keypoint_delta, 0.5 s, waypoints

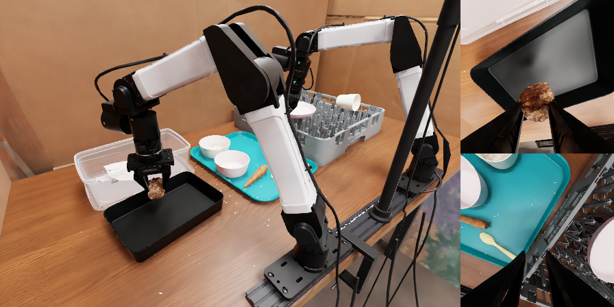R 190 313 824, -17 98 13, 33 -7 94, 28. L -187 373 477, 0 100 -2, 96 1 28, 34. Camera 475, 0 50 87, 100 1 0

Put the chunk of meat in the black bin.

R454524468481494489511507483 L455520452469499492534500512
